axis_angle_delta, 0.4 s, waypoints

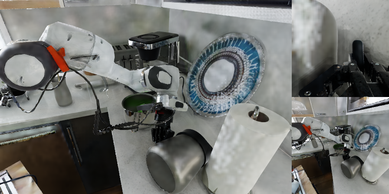R 499 -305 21, -62 -30 -72, 24 81 -54, 19. Camera 140 -559 536, 64 56 -52, 65 -76 -2

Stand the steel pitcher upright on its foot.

position: 0.7 2.1 0.7; rotation: -0.09 0.74 0.67 0.5; gripper: 0.0
